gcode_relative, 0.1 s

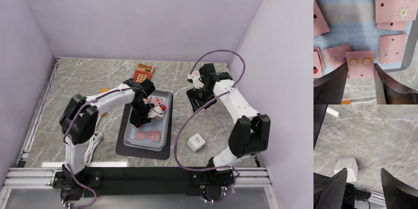R 292 -255 150, 21 11 -97, 43 -90 -1, 56. L 250 32 85, -17 -31 -94, -97 20 11, 44. Camera -185 21 933, 53 -7 -84, -4 -100 7

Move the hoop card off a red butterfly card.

T1 G91 G1 X0.0 Y0.0 Z0.0 A0.0 B0.0 C0.0 S56.2
T2 G91 G1 X-0.4 Y0.3 Z-2.1 A0.1 B-0.2 C0.0 S38.2
